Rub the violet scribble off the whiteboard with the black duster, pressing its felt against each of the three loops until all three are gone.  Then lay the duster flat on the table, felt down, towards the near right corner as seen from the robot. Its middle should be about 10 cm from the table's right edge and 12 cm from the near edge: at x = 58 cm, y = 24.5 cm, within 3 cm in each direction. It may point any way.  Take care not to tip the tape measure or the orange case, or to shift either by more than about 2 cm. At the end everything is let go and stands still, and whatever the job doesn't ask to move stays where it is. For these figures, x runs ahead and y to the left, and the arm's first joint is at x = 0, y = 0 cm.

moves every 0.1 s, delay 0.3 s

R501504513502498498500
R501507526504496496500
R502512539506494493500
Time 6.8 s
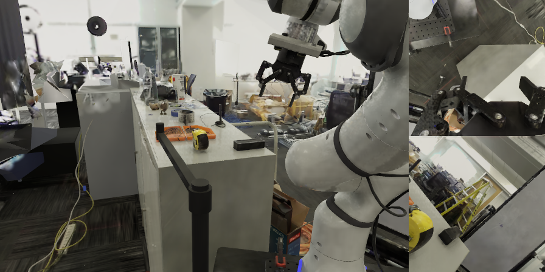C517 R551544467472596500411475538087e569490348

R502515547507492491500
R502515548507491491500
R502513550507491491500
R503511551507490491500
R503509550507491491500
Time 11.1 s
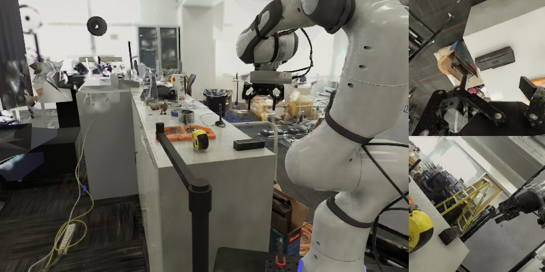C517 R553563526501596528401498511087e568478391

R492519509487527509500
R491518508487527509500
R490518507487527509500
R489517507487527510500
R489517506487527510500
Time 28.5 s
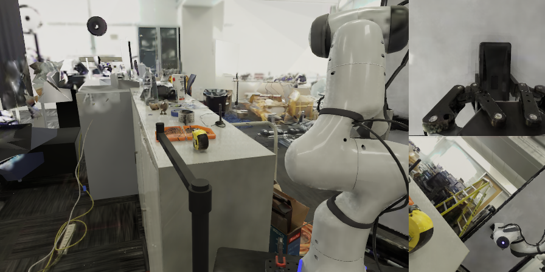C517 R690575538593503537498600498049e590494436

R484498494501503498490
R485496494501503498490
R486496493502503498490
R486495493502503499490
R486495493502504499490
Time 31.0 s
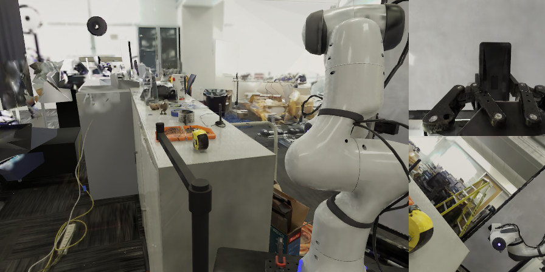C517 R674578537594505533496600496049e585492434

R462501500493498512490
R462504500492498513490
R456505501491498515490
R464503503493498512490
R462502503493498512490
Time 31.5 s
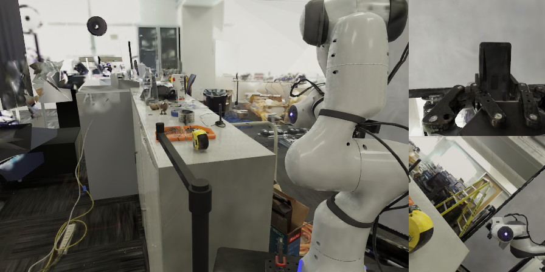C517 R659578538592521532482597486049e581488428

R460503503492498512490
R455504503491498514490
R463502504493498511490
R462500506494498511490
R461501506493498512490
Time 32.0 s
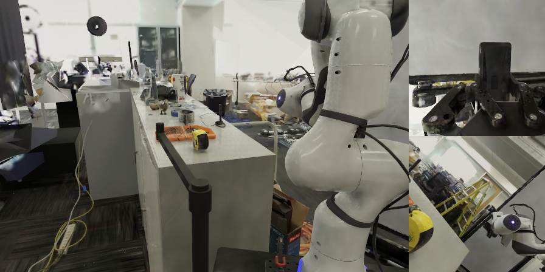C517 R642579538587540527466591474049e578485423

R457502507492499514490
R465500509494498511490
R464498511495498511490
R463499510494499511490
R458499510493500512490
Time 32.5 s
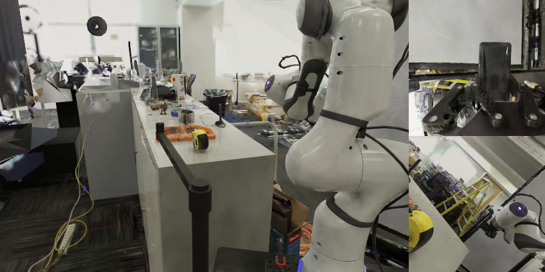C517 R626580537580556523453581465049e576484420

R466498510494500509490
R466497509493500509490
R464498509493501510490
R459499509492501511490
R468498510493501508490
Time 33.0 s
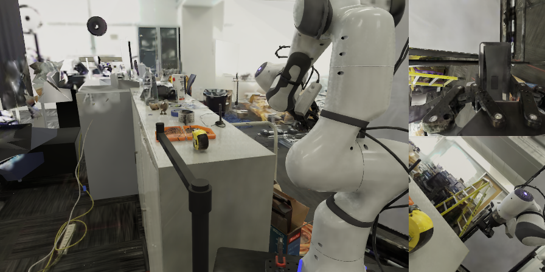C517 R611581538570569518443570457049e574483419

R466500511493501509490
R464502512492501510490
R459503513491502511490
R468503514493502508490
R466503515492501509490
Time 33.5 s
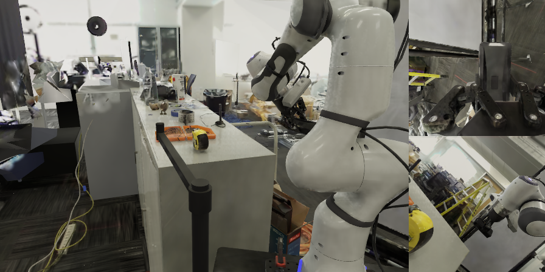C517 R597580537561578512435558451049e572483420

R464504515491501510490
R459504515490502511490
R468503515493502509490
R466504516493502509490
R463504515492502510490
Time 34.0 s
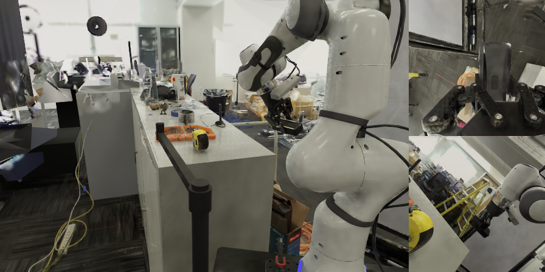C517 R580581537548588502427541445049e570485424

R458504515490502511490
R467503515492502509490
R466504516492502509490
R464506516492502510490
R458506516491502511490
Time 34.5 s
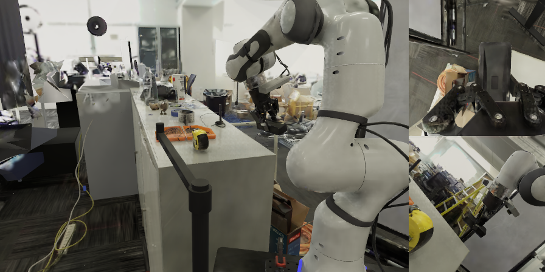C517 R566581538536593494423526441049e569488429

R467506516493502508490
R468513516493502507490
R468520516494502507490
R465526516493503507490
R476521515495503505490
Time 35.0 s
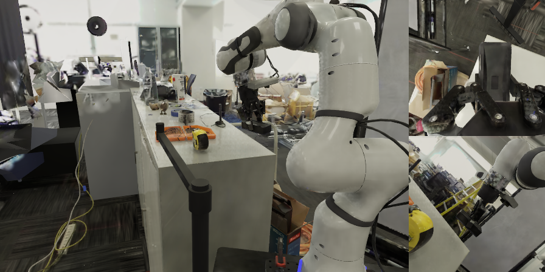C517 R550582538523596484421509439049e567493437

R482524515497503502490
R488525514499503501490
R490526513499503500490
R491525514500504500490
R492523515501504500490
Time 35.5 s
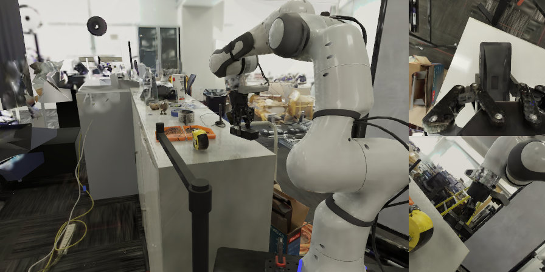C517 R540590539517596478422500438049e565498443

R493520516502505500490
R494517516503505499490
R496515516503505499490
R498515516503506499490
R499516516503506499490
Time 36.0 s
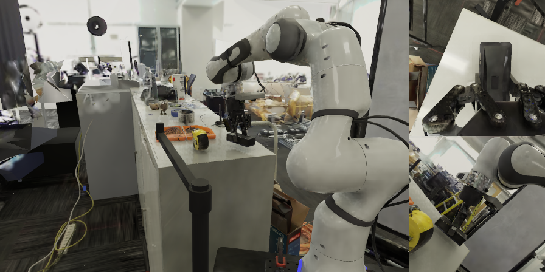C517 R537595539517595475422497437049e564500446

R500517516504506499490
R501515515504506499490
R502512514503505499490
R502510513503505498490
R502508513503505498490
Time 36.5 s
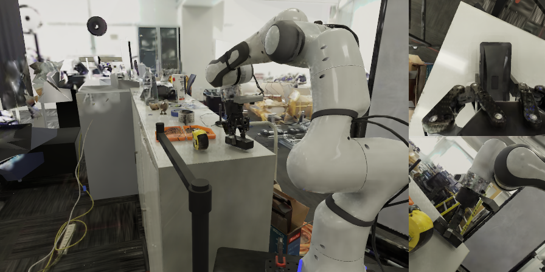C517 R536599539516596476422497437049e564501447

R502508513503505498490
R503508513503505498490
R503507512503504498490
R503505510502503498490
R503502508
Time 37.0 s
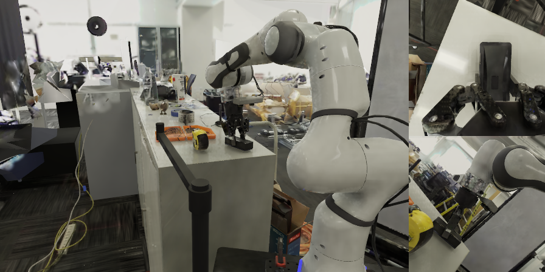C517 R535600540516596476422497438049e564502447

R502501505
R501501502
hold
R501501498
R501501498
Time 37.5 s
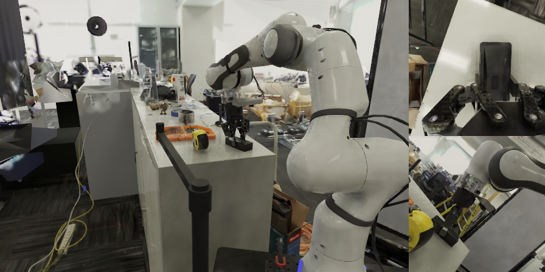C517 R536601543516596478419500441049e564503449

R501501498
R501501498
R501501498
R501501498
R501501498
R501501498
R501501498499500500520
R501501498499500500520
R501501498499500500520
R500499498500500500512
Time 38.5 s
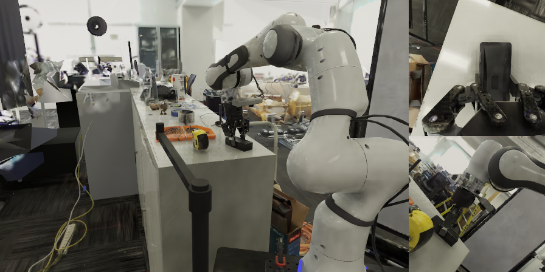C517 R536601543517596478419500441049e563504449

R499495499
R499493500
R499493500
R499493500
R500494499
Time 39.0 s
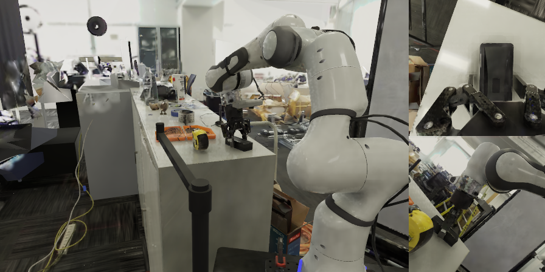C517 R536603543517596477419500441068e563504450

R500496498
R500498498
R500500497
R500489497
R500477497
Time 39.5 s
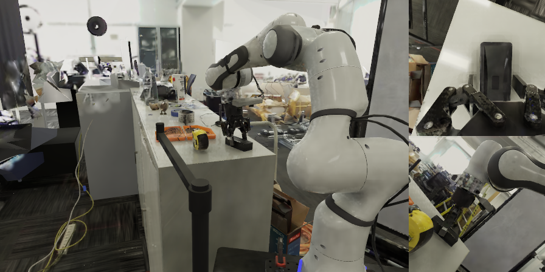C517 R536601543517596478419500441068e563504449

R500455498500500500520
R499438500500500501520
R498429501500500501516
R497429502500499502506
R496453502499499503500
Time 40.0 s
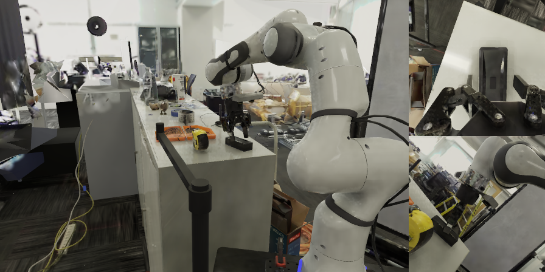C517 R537592542518596478419501441081e563502447

R495477503499498503500
R495496504498498504500
R495505504498498504500
R495506504498498504500
R495506505498498504500
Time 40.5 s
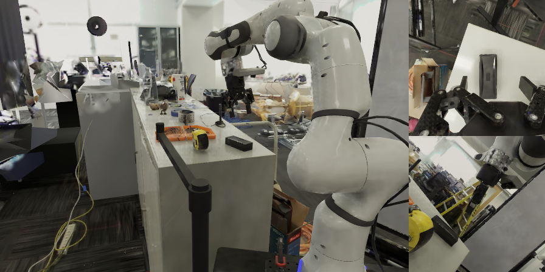C517 R537572542519596479418504442087e563499444

R497505505498498503500
R498504505
R500502504
R500500502
R500498501
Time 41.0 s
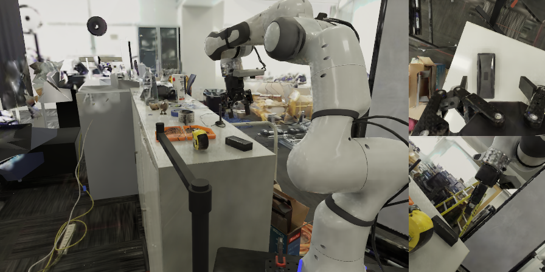C517 R536573542517596478419501441087e563499445

R500498500
R500498499
hold
hold
hold
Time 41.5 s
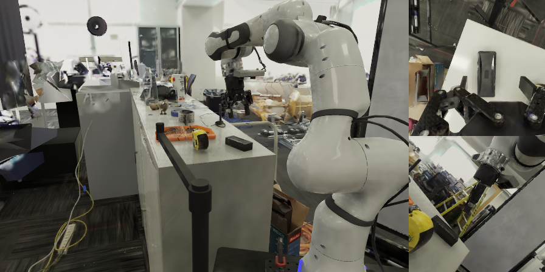C517 R536574543516596477420499441087e563501446

hold
hold
hold
hold
hold
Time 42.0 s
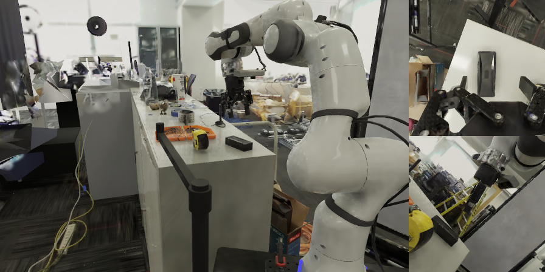C517 R536574543516596477420499441087e563501446

hold
hold
hold
hold
hold
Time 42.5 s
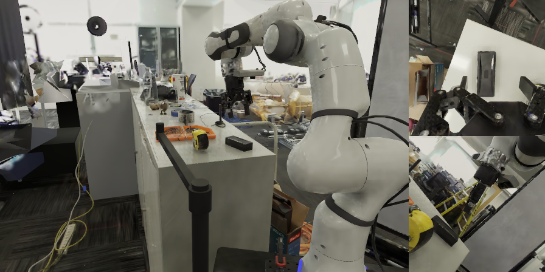C517 R536574543516596477420499440087e563501446

done
